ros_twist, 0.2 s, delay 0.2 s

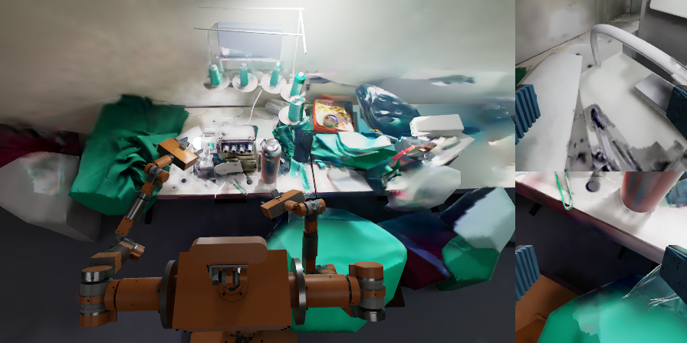R 423 -143 134, 51 27 -82, 47 -88 0, 87. L 715 227 133, 74 -46 -49, -59 -80 -13, 88. Camera -120 -44 1336, 50 -3 -87, -2 -100 2

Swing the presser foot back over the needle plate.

right_twist: {linear: {x: 0.000, y: 0.000, z: 0.000}, angular: {x: 0.00, y: 0.00, z: 0.00}}
right_gripper: {position: 0.088}
left_twist: {linear: {x: 0.000, y: -0.009, z: 0.001}, angular: {x: 0.00, y: 0.00, z: 0.00}}
left_gripper: {position: 0.088}
